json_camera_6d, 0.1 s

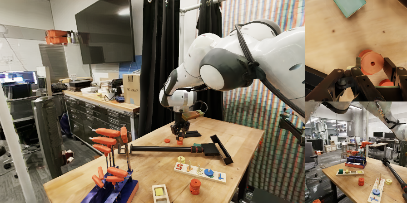R 166 216 890, 3 98 22, -84 15 -53, 36. Camera 475, -3 -97 -24
{"arm": {"position": [0.166, 0.216, 0.890], "rotation": [0.548, 0.163, -0.820, -0.836, 0.147, -0.529], "gripper": 0.036}}

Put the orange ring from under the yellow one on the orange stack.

{"arm": {"position": [0.167, 0.216, 0.895], "rotation": [0.549, 0.182, -0.816, -0.835, 0.157, -0.527], "gripper": 0.000}}
